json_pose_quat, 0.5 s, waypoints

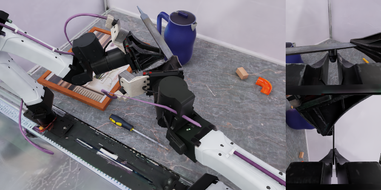R 225 -72 302, 82 57 1, -1 0 100, 4. L 254 -20 286, 61 -74 29, -77 -64 0, 18. Camera -205 -227 716, 54 31 -78, 50 -87 0
{"right": {"position": [0.225, -0.072, 0.302], "rotation": [0.333, 0.327, 0.624, 0.627], "gripper": 0.004}, "left": {"position": [0.254, -0.020, 0.286], "rotation": [0.340, 0.539, -0.254, 0.728], "gripper": 0.018}}

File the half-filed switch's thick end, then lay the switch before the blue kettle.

{"right": {"position": [0.225, -0.070, 0.302], "rotation": [0.329, 0.323, 0.628, 0.627], "gripper": 0.000}, "left": {"position": [0.275, 0.004, 0.286], "rotation": [0.354, 0.554, -0.214, 0.723], "gripper": 0.000}}
